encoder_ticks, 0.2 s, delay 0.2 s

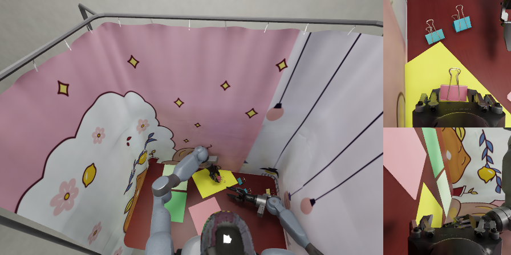R joints -50 30 -8 93 -43 43 10, 444 -123 110, 38 89 -23, 24 15 96, 70. L joints -10 -80 48 -45 -13 14 74, 562 -77 44, -16 -47 -86, -96 27 4, 50. Camera -64 76 1301, 67 4 -74, 4 -100 -2
1474,2395,1962,3107,1554,2535,2161,70,1940,1136,2591,1531,1904,2202,2885,50

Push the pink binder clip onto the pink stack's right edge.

1474,2395,1962,3107,1554,2535,2161,69,1878,1195,2669,1362,1859,2333,2919,37
